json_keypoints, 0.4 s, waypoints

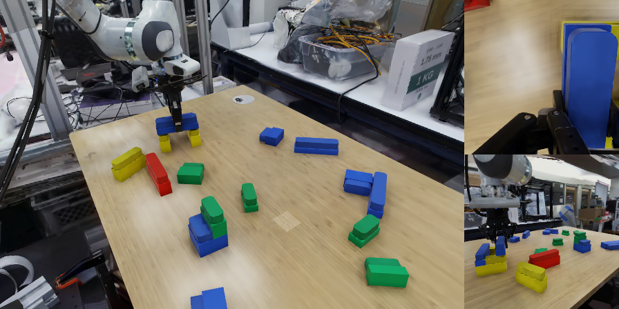R 518 400 81, -1 -1 -100, 31 95 -1, 32. Camera 222 -383 512, 44 71 -56, 83 -55 -5
{"arm": {"points": [519.2, 400.9, 200.7, 510.0, 375.5, 80.9, 525.8, 424.8, 80.4]}}

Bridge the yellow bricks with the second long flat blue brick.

{"arm": {"points": [519.3, 400.1, 194.2, 515.7, 390.9, 74.2, 522.2, 410.2, 74.2]}}
